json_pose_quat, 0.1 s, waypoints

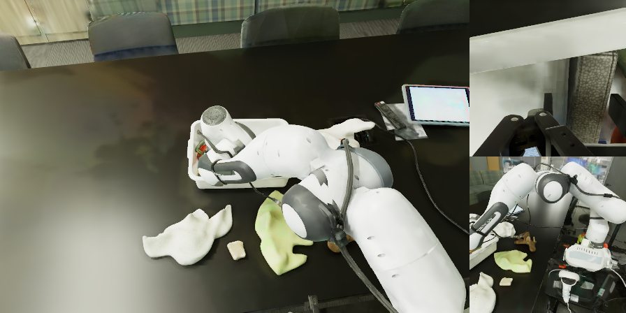R 703 321 41, 18 -9 -98, 28 96 -3, 58. Camera -43 373 1073, 61 -7 -79, -11 -99 0
{"arm": {"position": [0.703, 0.321, 0.041], "rotation": [0.098, 0.140, 0.985, -0.030], "gripper": 0.058}}

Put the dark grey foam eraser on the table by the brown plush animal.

{"arm": {"position": [0.709, 0.322, 0.034], "rotation": [0.102, 0.135, 0.985, -0.014]}}
